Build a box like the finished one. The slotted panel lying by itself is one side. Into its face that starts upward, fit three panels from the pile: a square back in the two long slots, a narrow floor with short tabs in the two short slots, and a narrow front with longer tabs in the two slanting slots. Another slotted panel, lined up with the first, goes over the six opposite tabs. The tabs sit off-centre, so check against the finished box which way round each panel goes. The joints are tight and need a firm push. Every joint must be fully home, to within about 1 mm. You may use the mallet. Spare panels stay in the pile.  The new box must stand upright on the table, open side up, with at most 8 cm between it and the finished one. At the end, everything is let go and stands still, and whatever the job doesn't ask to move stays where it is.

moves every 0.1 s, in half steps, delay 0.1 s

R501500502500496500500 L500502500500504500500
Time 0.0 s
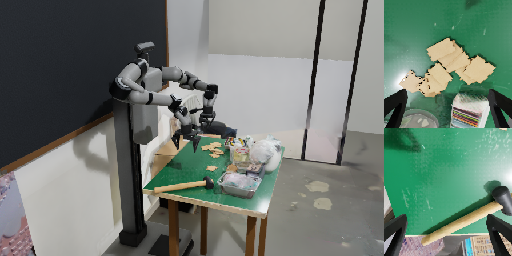C520 R493670642500600498593500463089e423582613 L522673731498600500534501594089e488614808

R505498502500492500500 L499502498501508497500
R508498505500482500500 L497510499503516497460e512488493
R513496506500476500500 L501512497503524497460e519488487
R515496507498468501500e510476509 L505512496502530495469
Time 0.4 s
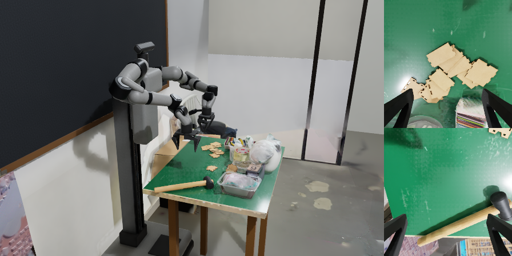C520 R493670644500600499596500471089e423582613 L520676732497600501542500591065e489614807

R518496508498464501500e512474510 L508512493504534492490
R525490510499462498500 L498518490504536494500e520506478
R528488507499464496500 L501518491504534494500e521496477
R518496508499464498500 L506510493502536493500
